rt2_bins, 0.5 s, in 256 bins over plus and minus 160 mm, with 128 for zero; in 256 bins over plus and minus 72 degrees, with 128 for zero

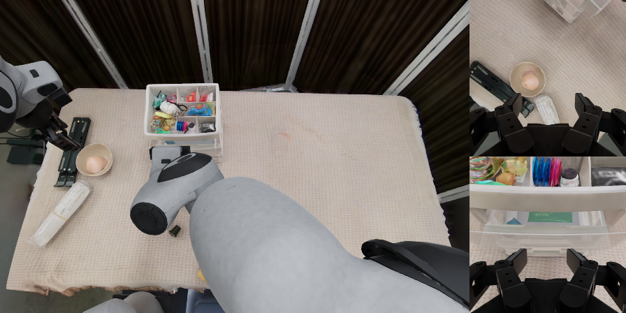R 440 144 148, 64 4 -77, 6 -100 0, 54. L 439 408 287, 0 0 -100, -74 -67 0, 68. Camera 176 -26 847, 37 3 -93, 4 -100 -1

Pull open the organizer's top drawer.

0 98 126 128 128 128 128 89 128 128 128 128 128 128 51
